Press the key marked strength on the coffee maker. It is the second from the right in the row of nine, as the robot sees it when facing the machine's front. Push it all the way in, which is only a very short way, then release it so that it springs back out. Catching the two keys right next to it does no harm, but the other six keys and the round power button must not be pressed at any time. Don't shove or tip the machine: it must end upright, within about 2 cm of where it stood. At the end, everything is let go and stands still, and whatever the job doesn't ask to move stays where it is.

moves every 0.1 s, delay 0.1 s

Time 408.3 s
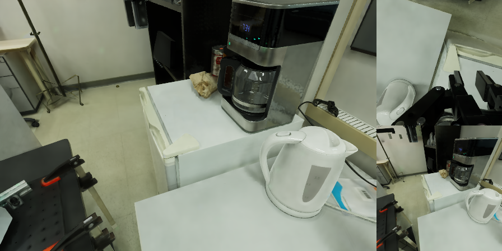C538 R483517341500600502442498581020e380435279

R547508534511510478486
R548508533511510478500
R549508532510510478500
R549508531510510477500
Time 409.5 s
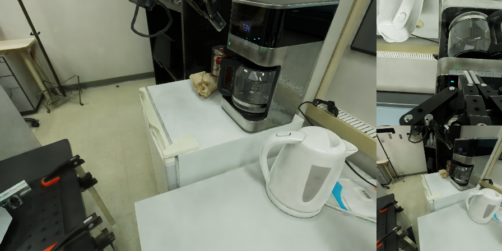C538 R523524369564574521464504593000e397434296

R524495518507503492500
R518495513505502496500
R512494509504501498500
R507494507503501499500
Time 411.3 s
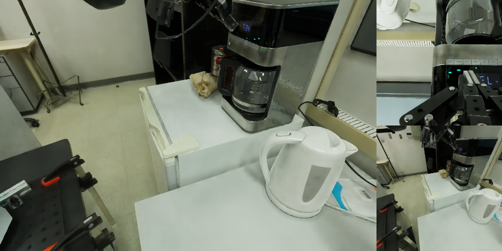C538 R530527374571567524467501594000e409436297

R527538509
R529531510
R527520511
R524512510
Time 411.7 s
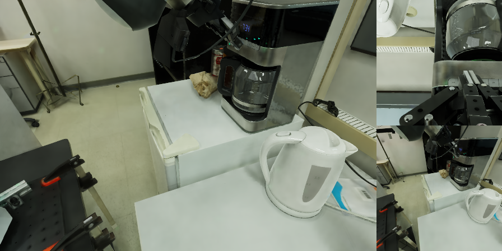C538 R536537375569567526465500594000e421439296

R516506508
R510502505
R504501503
R502500502
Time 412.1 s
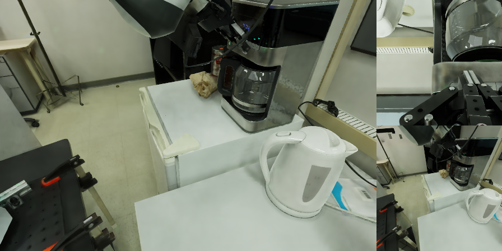C538 R541539377569567527465498594000e428442296

hold
hold
hold
hold
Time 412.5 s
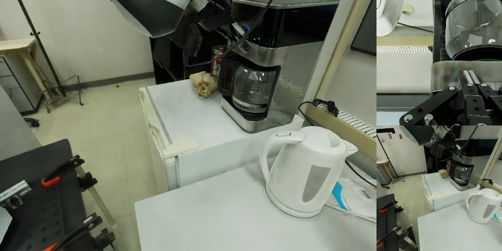C538 R541539378569567526465499594000e428442296

hold
R503500499
R504500500
R505500501
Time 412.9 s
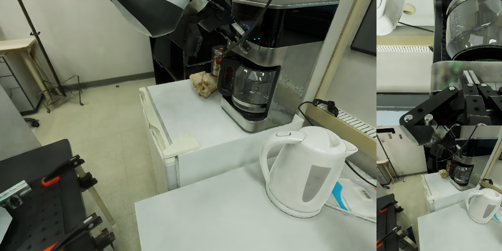C538 R542539377570567526466500594000e428442297

R505500503
R504501503
R504501503
R503502502
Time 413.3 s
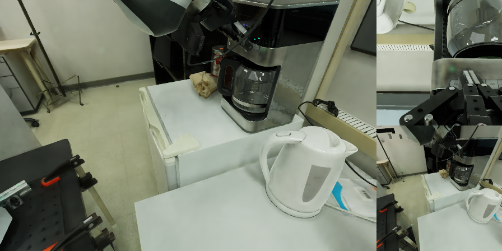C538 R543539378570566526466500594000e429442297

R502502502
R502501501
R502501502
R503501502
R503501502
R503501502
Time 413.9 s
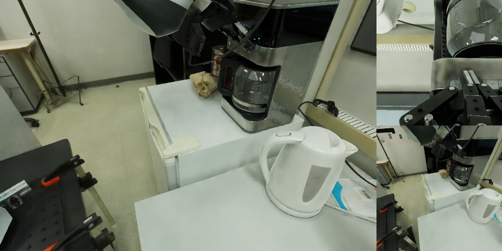C538 R543539378570566526466499594000e429442297

R503501502
R504501502
R504500502
R500500500
hold
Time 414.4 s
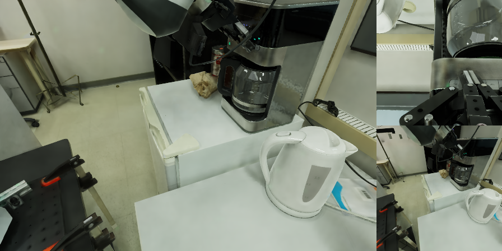C538 R544539378570567526466500594000e429442297

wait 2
R492499497
R483498494
R469493488
R455488483
R448480478
R445474474
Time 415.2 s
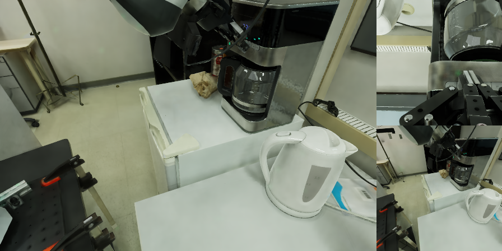C538 R539539378569567527464500593000e426441297

R450474473
R456477474
R465484477499501499540
R472491480499501500540
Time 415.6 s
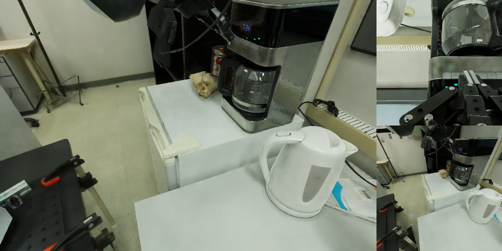C538 R529531375570566527465499594002e412436297

R479497484499501500540
R484501488499500501540
R487502491499500501540
R488503492499500501540
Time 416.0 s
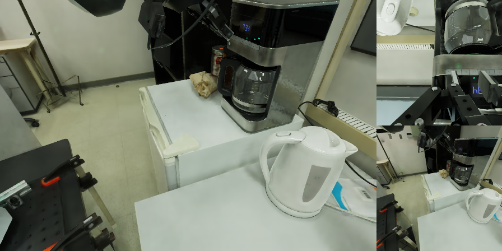C538 R526529372571566526466500594037e406435297

R489503492499499501540
R489503492500499501537
R490501493500500500528
R493500494500500500518
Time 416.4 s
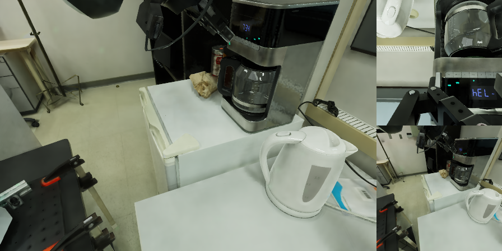C538 R525530372570567526466500594070e405435297

R496499496500500500509
R499499498
hold
R502501501
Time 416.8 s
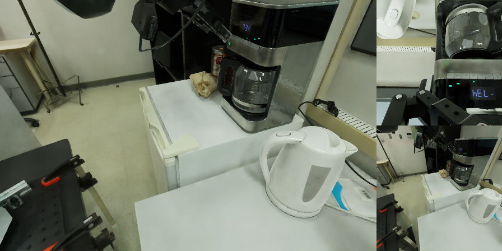C538 R522530370570567526466500594088e402435297

R502501502
R501501502
R501501502
R501502502
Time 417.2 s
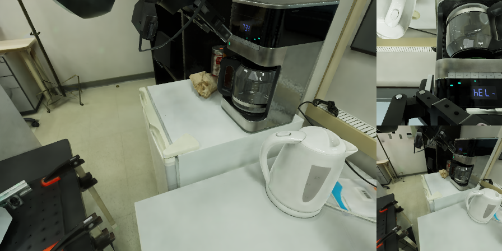C538 R523529370570567526466500594088e402435297

R501502502
R501502502
R501502502
R501501502
R501500502
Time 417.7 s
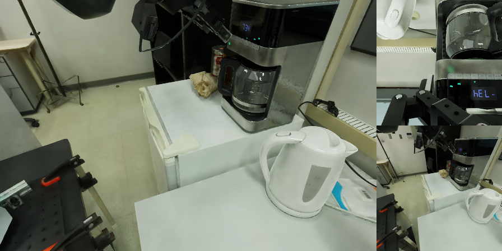C538 R523530370570567526466500594088e402435297

R501499502
R501499502
R502499502
R502499502
R502499501
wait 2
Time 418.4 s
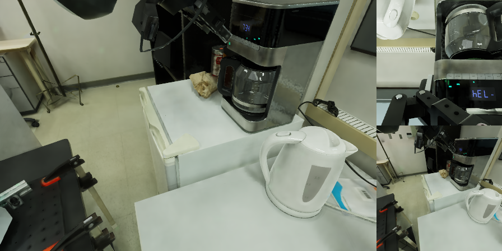C538 R523530370570567526465500594088e403435297

hold
hold
hold
hold
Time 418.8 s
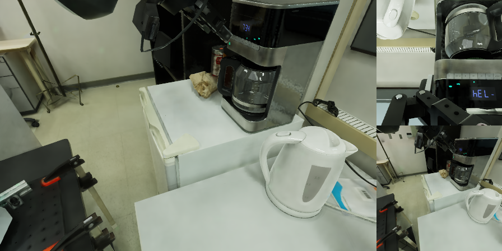C538 R523530371570567526465499594088e403435297

hold
hold
hold
hold
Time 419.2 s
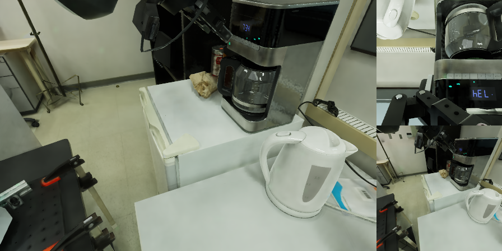C538 R523530371570567526465499594088e403435297

hold
hold
hold
hold
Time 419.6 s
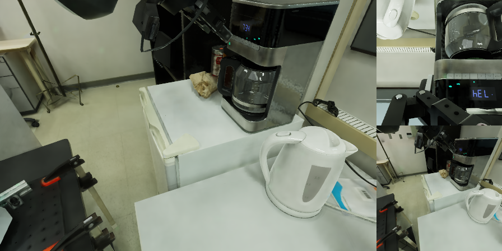C538 R523530371570567526465499594088e403435297

done
